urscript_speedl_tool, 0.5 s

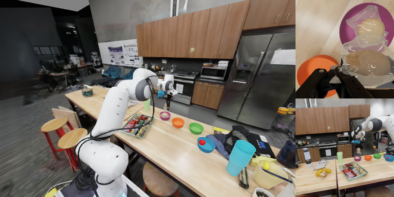R 177 554 890, -1 100 -1, 12 1 99, 58. Camera 701, -2 44 90, 100 5 0

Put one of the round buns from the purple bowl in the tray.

speedl(in_tool([-0.001, 0.000, 0.000, 0.00, 0.00, 0.00]), a=5)
rq_move(203)
